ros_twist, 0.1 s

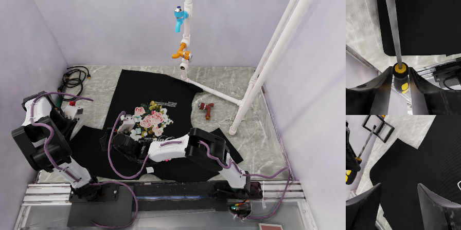R 208 256 105, 69 64 -34, 38 -72 -58, 59. L 203 448 95, -2 -8 -100, -38 -92 8, 27. Camera -190 9 945, 53 -4 -85, -2 -100 3

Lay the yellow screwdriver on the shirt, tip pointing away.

right_twist: {linear: {x: -0.005, y: 0.002, z: -0.002}, angular: {x: -0.02, y: 0.03, z: 0.00}}
right_gripper: {position: 0.058}
left_twist: {linear: {x: 0.072, y: -0.112, z: 0.007}, angular: {x: -0.41, y: -0.23, z: 0.25}}
left_gripper: {position: 0.000}
